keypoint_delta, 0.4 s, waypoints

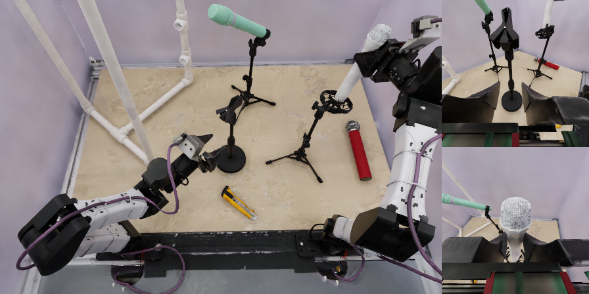R 363 549 565, -30 10 95, 94 23 27, 34. L -15 750 429, 70 -12 70, 70 0 -71, 50. Camera 964, 0 88 48, 100 0 0

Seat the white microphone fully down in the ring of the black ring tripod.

R486563489530513507466498489 L501501499496498505502498498
